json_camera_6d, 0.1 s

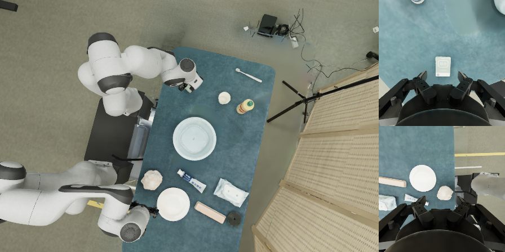R -220 396 1109, -4 6 100, -95 -31 -2, 85. L -8 -267 1387, 1 7 100, -67 74 -5, 85. Camera 1437, 0 -7 -100
{"right": {"position": [-0.220, 0.396, 1.109], "rotation": [-0.305, 0.950, -0.070, -0.952, -0.307, -0.017], "gripper": 0.085}, "left": {"position": [-0.008, -0.267, 1.387], "rotation": [0.745, 0.665, -0.054, -0.667, 0.744, -0.048], "gripper": 0.085}}

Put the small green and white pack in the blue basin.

{"right": {"position": [-0.220, 0.396, 1.109], "rotation": [-0.305, 0.950, -0.070, -0.952, -0.307, -0.017], "gripper": 0.085}, "left": {"position": [-0.001, -0.260, 1.422], "rotation": [0.738, 0.674, -0.046, -0.675, 0.736, -0.054], "gripper": 0.085}}
